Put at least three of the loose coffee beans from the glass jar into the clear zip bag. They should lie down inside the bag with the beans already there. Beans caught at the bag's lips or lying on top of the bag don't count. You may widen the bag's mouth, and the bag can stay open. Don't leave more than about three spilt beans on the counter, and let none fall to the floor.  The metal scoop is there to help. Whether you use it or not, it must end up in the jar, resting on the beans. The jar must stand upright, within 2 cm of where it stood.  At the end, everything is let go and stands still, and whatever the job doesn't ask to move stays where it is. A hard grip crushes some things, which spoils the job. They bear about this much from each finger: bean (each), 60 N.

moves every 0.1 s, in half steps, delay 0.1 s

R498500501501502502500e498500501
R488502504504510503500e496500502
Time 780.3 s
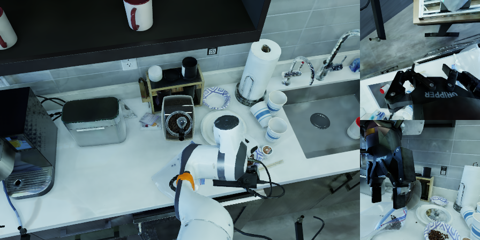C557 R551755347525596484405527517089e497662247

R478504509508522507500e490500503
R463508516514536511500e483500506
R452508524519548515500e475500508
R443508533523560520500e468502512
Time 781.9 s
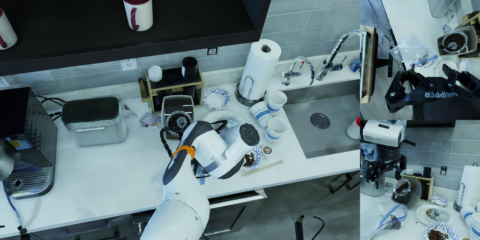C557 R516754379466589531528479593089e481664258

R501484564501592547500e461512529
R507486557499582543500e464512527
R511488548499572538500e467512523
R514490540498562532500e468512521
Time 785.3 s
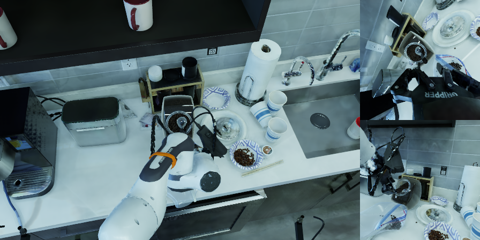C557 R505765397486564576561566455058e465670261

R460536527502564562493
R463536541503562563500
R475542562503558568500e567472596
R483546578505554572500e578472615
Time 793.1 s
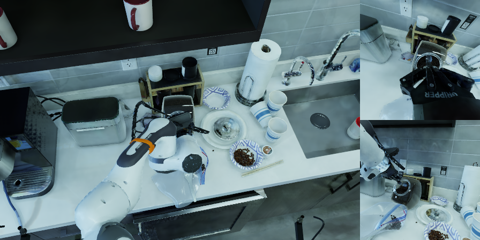C557 R493762420484557580589472537003e447685276

R522522504509436412497
R523522506506438414497
R525520510502438416497
R527514518496440421497
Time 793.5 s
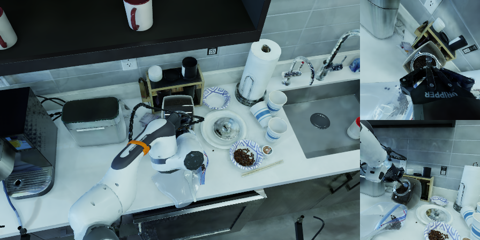C557 R494763421484560579559442556003e440692277

R525508528489442425497
R527498540475444434497
R525494550466448441497
R523506542471464461497
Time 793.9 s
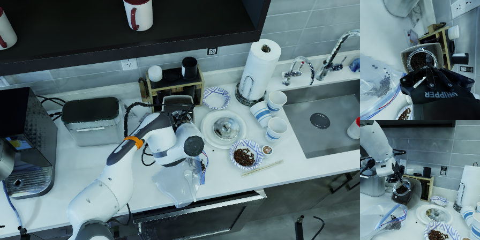C557 R495763424486571569516432572003e437699282

R522522529483480480497
R518542513491490491497
R514556502493494495497
R511550499494496496498
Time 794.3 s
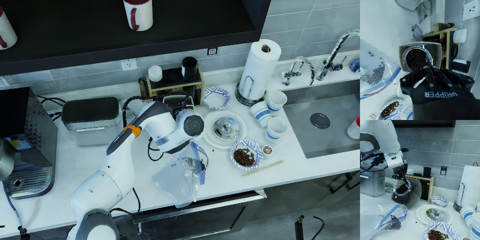C557 R496762428487577562501437578003e438700289

R512538501
R514528502
R514526502
R514526502
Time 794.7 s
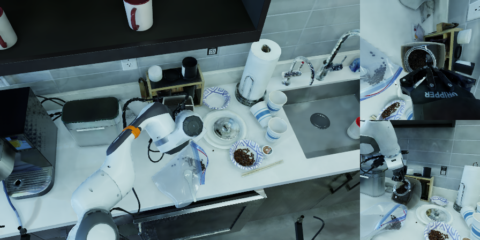C557 R496764428488578561499438579003e438701289

R513526503
R510524502
R504524500
R504524500
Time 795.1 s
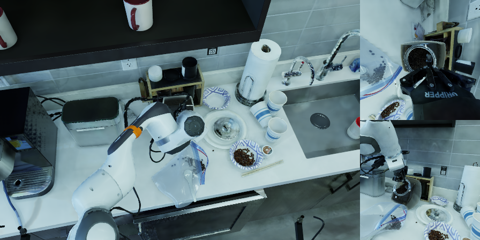C557 R497765428488578561499438579003e438702290

R504524500
R502514499490500498497
R499506498483500497497
R496502497473502496497
R496498496465504498498
R495498494461508498497
R495496494458510497497
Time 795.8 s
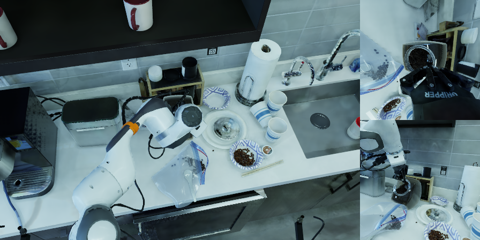C557 R496764428490585551497448586003e439702293

R495498491460510496497
R496500488462510497497
R499502480470510497497
R501506470475508499497
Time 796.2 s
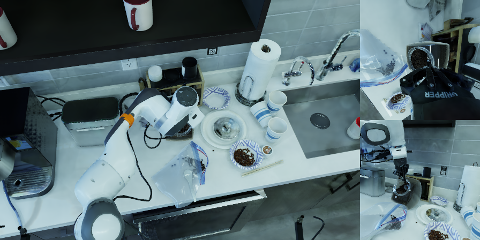C557 R495762428493592539499461592003e441702297

R501508462482506500497
R500510455487506500497
R502508454491504500497
R502506450493504499497
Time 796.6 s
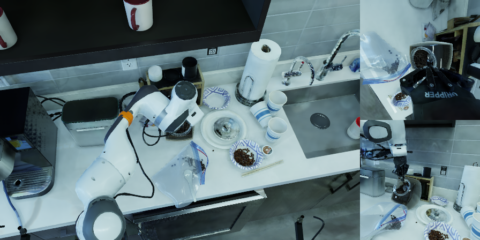C557 R495763426494594533500467594003e442702298

R500504451494504501497
R501502453496504500497
R501502453
R502502454
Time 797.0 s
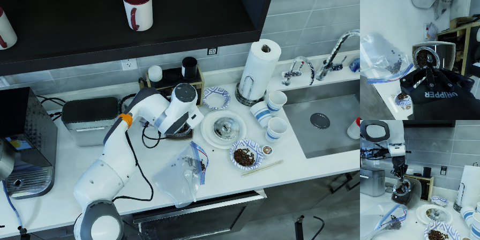C557 R495763423494594532501468595003e441701296

R502502459
R501500466
R501498470
R503498474
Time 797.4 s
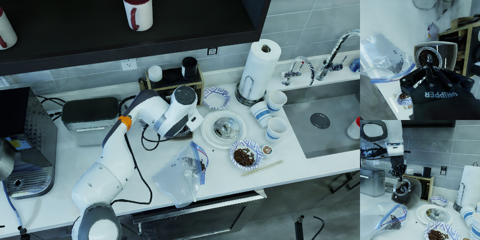C557 R495763420494594532502468595003e440701294

R502498477
R502498477
R502498477
R502498477
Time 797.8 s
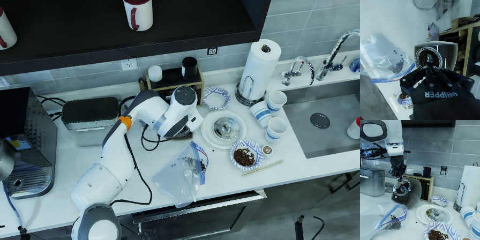C557 R495763420494595532502468595003e440701294

R501498479
R500498487
R499498494
hold
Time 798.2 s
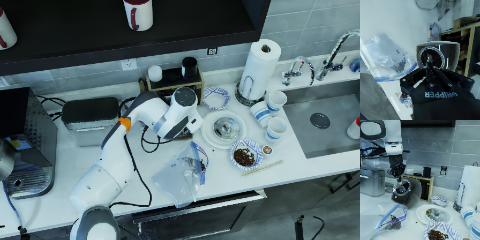C557 R495762417494595531502469595003e439701292

hold
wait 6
R500490504
R500476509
R505464488518502509497
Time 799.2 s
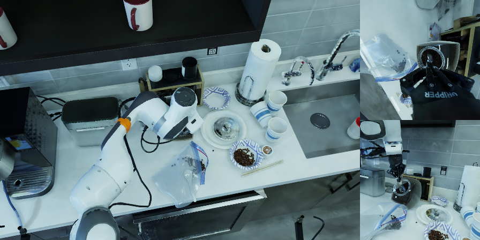C557 R496762417494595531502469595003e439701292

R511454468536504518497
R517458440543518536497
R525468416543530550497
R537486409530542563497
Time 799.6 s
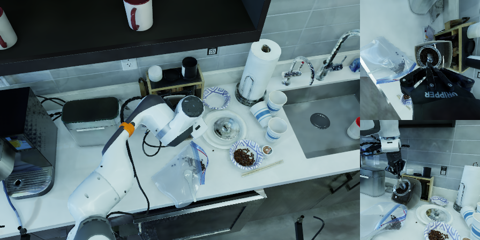C557 R497756413488590543512459590003e438699285

R549498410519552573497
R561506426504560579497
R568510439495564583498
R576514455486566583497
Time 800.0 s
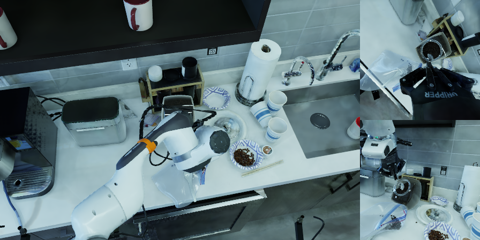C557 R506754399475580555548461579003e440693276

R584514466480568584497
R596516476475570582497
R604518479471572580497
R608520479467570577497
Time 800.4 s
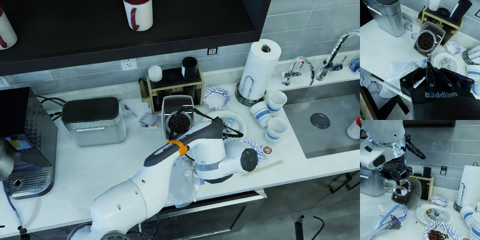C557 R519756391466574558582493557003e449684280

R607520482466570578497
R601520487465568576497
R597522493465568576498
R582534499464566574497
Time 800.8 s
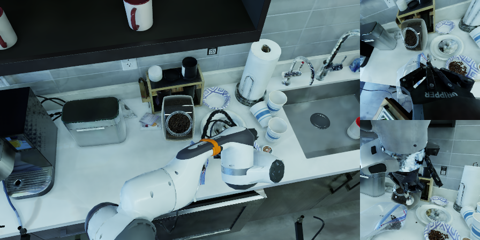C557 R536760385463572558593532519003e462676288

R570548505465564572497
R548564511465562567497
R535578516465562563498
R522586520467556555498
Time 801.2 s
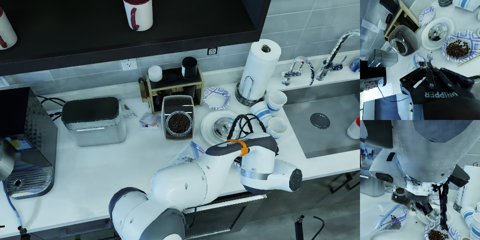C557 R547769382458570558572564475003e479670294

R512590523471550548498
R508584525478542540498
R506576526486536534497
R506562529496524522498
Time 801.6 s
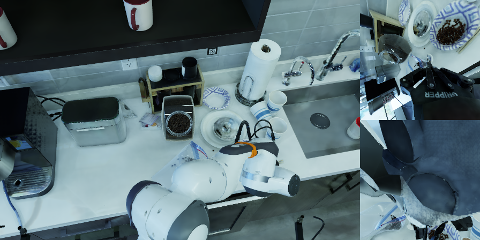C557 R548783382457571555552570451003e489669297

R505552531503514514497
R505526531506508508498
R506510529507504501497
R503504523505502497497
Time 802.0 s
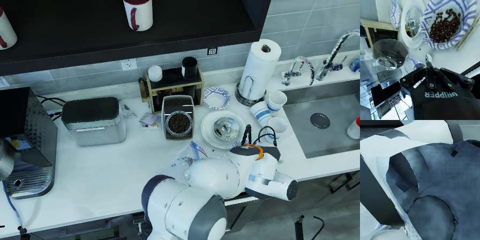C557 R548791383455569557542572445003e497669300

R499504521505502497497
R498504519504502496497
R500502518504502496497
R502502513504500496497
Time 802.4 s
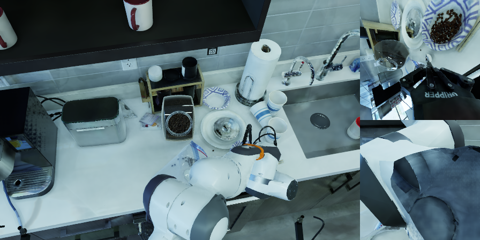C557 R548791384455568557541573445003e498669300

R502502508
R504502503
hold
R504504496499500498514
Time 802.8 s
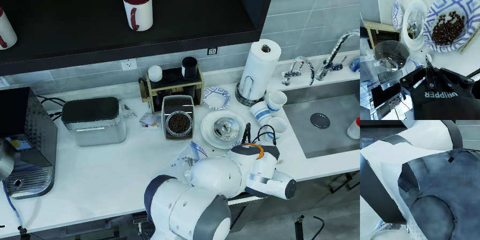C557 R548791386456568558542573446003e499669300

R505506493496500497513
R509516487493500495528
R510524479491500496519
R514534470487500493524
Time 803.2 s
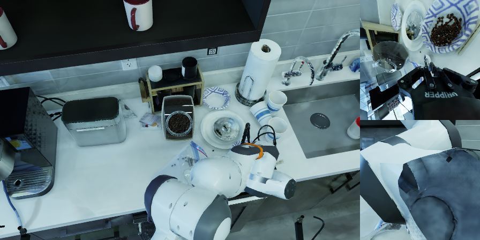C557 R550792385458570558543572445022e499669300

R519544461484498490518
R524542454480498488509
R527536448477496485500
R529516447477496485500
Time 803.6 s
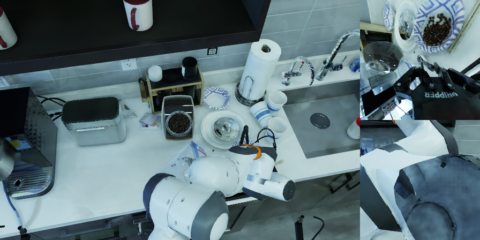C557 R552797381462575554546566441040e498670302

R529496447478498487500
R516438465489488483491
R504390482500476478491
R483362506511464470484
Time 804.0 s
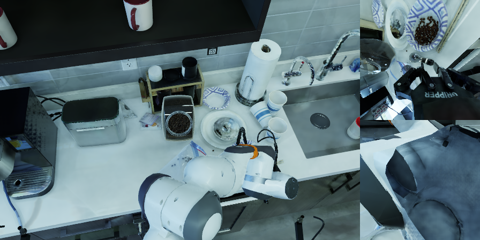C557 R558794375468582547557556440031e492670300

R463354521518458464492
R439372531521452458487
R421388535521452453495
R398414543519454452493
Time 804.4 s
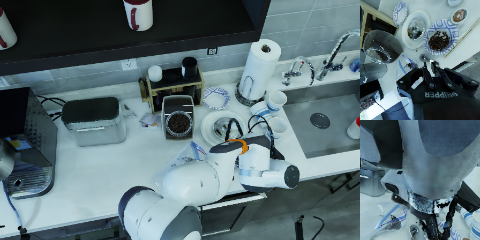C557 R555777380473582550575551458019e481669292

R379434545518458455500
R367460547515462459500
R363476549514466461500
R361486553515468463500
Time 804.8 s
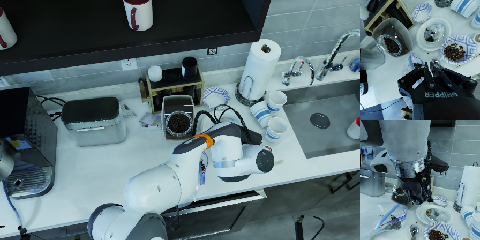C557 R537769390478583552591536481015e464675286

R360492555513470464500
R365496557511470465500
R369496560512470467500
R382494569511472470500
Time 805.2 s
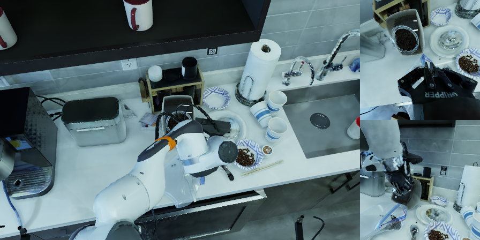C557 R516771399484583553598520498015e452681279

R392494575512474471500
R415502581511476477500
R435510584510480479500
R465502565507486487500
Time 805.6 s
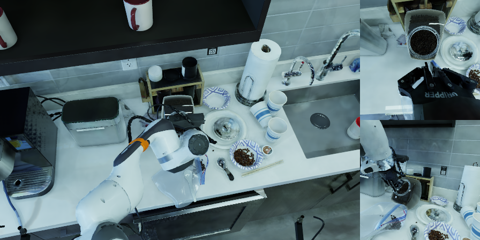C557 R499775409490583555599503513015e445687278

R488492547505492493500
R497480530
R497474521
R491476518
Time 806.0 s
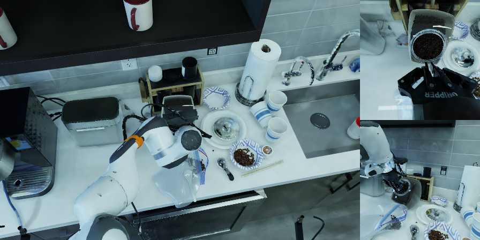C557 R498777413492583555599499516015e444690282

R488478515
R490480512
R495484507
R499490503
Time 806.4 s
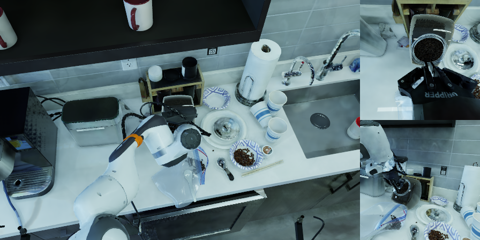C557 R497775415491582556599499517015e444690282

R499494498
R498498496
R498500496
R498502496
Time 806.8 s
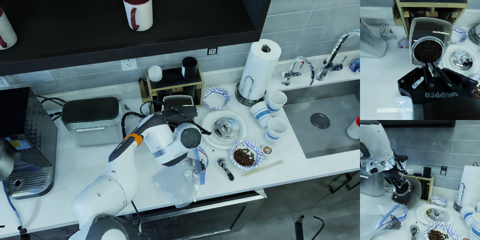C557 R497773416491582557599499517015e444690282

R498502496
R498502496
hold
hold
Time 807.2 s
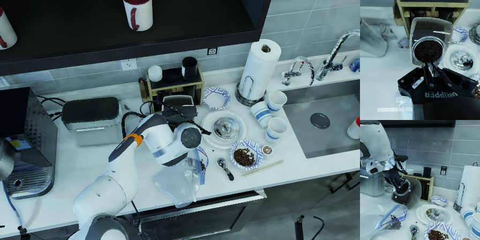C557 R497774416490582557599500517015e443691282

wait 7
R505508518505526502500
R506514539510550502500
R511524557513566498500
R509532572514572493500
R513538574511556490500
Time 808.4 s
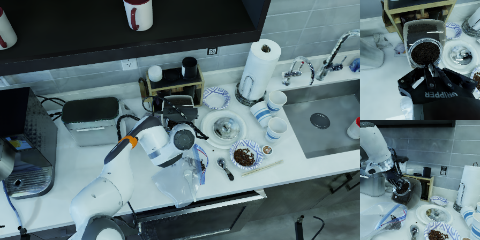C557 R497775419500580560600504495015e440694282

R521544572508540489500
R527538558506524490500
R526526547505514493500
R519514537504506496500
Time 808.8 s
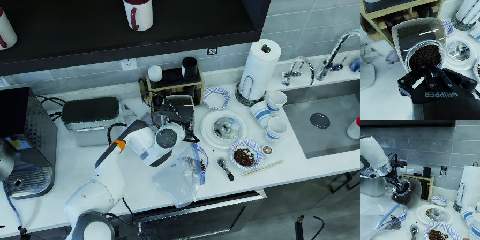C557 R499782425516578560597501474015e434706287

R507506532505502497500
R501504529
R500506527
R499508525
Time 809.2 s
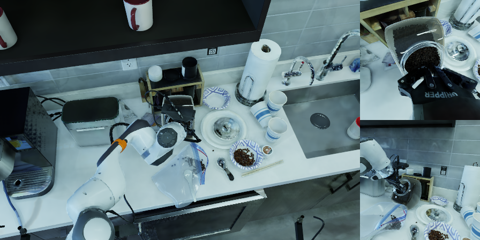C557 R500783426516578561596501473015e434708289

R499510525
R501510524
R501510524
R500510522
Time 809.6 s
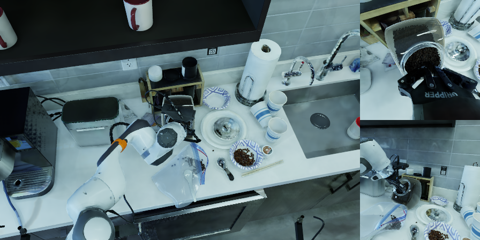C557 R500783427516577561596501473015e434708289

R500510522
R499510521
R499510521
R500510518
R499510512
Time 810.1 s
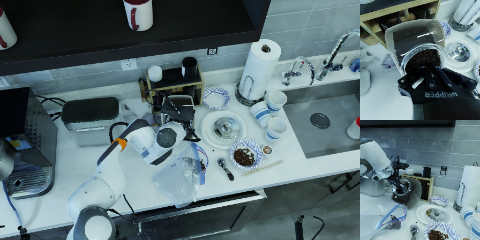C557 R500783428517576562596501472015e434709290

R498510505
R498510501
R497510499
R496510497
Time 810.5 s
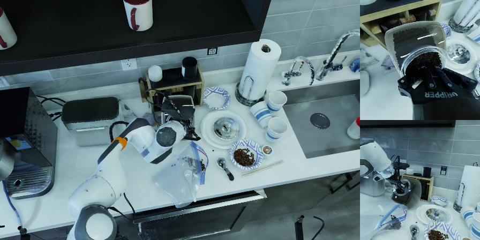C557 R500783430518576563596500473015e435709291

R498510496498498501485
R498510496498498501485
R498510496497498499487
R500510496
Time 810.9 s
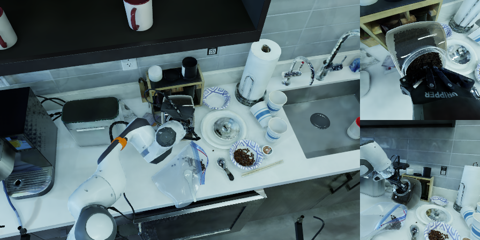C557 R500783430517576563596500473002e435709292

R500510496
R500510496
R500510496
R500508496
R500508496
R500510496
R500510496
R500510496
R500510496
R500508496
R500510496
R500510496
R500510496
R500508496
R500508496
R499498494
R499488494
R495470482
R492454471
R485448447492482502514
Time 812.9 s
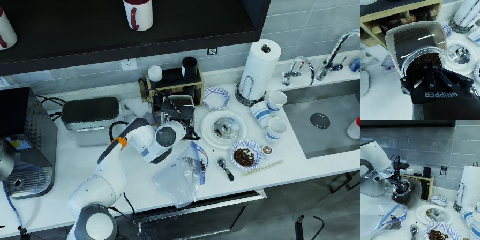C557 R500782430518576563596499473000e435708291

R478450426488466506508
R474458405481450507513
R474466396478442509500
R479480414481454512507
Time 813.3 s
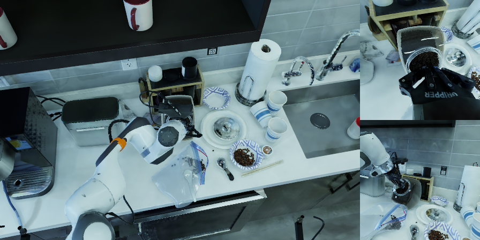C557 R498775424509578562599495491012e436702285

R483492435486470512500
R485504454490484512500
R488508463491490509500
R490506467492494506500
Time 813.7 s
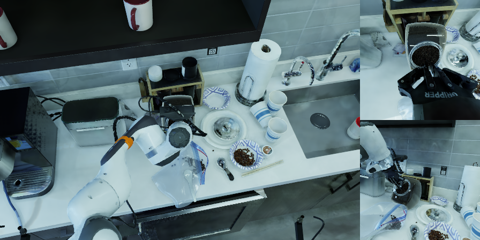C557 R497773419501580560600498502015e440695282

R491504469493494504500
R494500474494496505500
R495498482496498504500
R500498491
